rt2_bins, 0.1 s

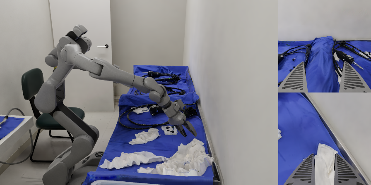R 748 -362 90, 58 13 -81, 71 -56 42, 64. L 342 260 182, 93 -1 -36, -1 -100 0, 119. Camera 577 -1711 835, -9 94 -34, 100 9 0

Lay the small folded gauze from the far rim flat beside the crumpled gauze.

0 128 128 128 128 128 128 115 128 128 128 128 128 128 2
